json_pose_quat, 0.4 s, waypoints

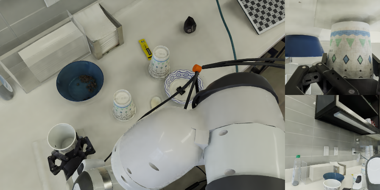R 513 275 64, 91 -16 -39, 16 99 -1, 73. Camera 165 233 882, 34 -29 -89, -64 -77 0
{"arm": {"position": [0.513, 0.275, 0.064], "rotation": [0.552, 0.065, 0.830, -0.051], "gripper": 0.073}}

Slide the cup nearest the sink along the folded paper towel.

{"arm": {"position": [0.514, 0.273, 0.055], "rotation": [0.555, 0.058, 0.828, -0.056]}}
